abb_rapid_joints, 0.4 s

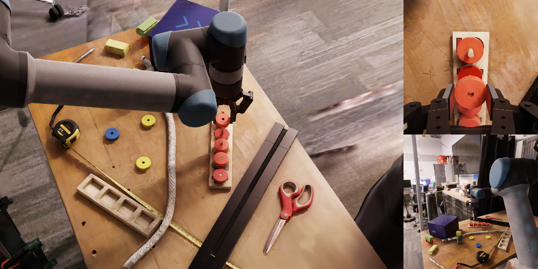R joints -206 -62 83 -111 -90 -75, 655 -170 93, -2 0 -100, 76 -65 -1, 33. Camera 81 -807 1181, 37 46 -81, 78 -62 0
MoveAbsJ [-205.9,-61.8,83.1,-110.6,-90.2,-75.0], vmax, fine, tool0;
g_MoveTo 33.0;

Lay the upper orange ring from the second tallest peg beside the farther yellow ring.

MoveAbsJ [-205.9,-62.5,82.4,-109.6,-90.2,-75.0], vmax, fine, tool0;
g_MoveTo 0.3;
